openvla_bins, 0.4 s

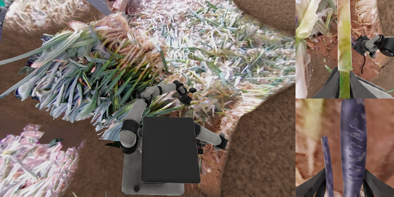R 465 424 1498, -1 46 89, -99 -9 4, 47. L 322 48 1266, 49 57 66, 47 46 -75, 12. Camera 1558, 0 -46 -89

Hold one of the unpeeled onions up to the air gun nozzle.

128 127 128 129 128 129 6 62 109 133 143 98 126 23
